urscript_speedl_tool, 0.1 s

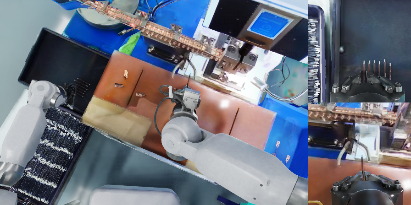R 120 763 275, 17 70 69, 97 0 -24, 3. L -380 1022 338, 1 94 34, 40 -32 86, 12. Camera 771, 0 96 27, 100 0 0

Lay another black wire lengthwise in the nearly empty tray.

speedl(in_tool([0.001, 0.002, -0.004, 0.00, 0.00, 0.00]), a=5) # right
rq_move(255) # right
speedl(in_tool([0.000, 0.000, 0.000, 0.00, 0.00, 0.00]), a=5) # left
rq_move(221) # left
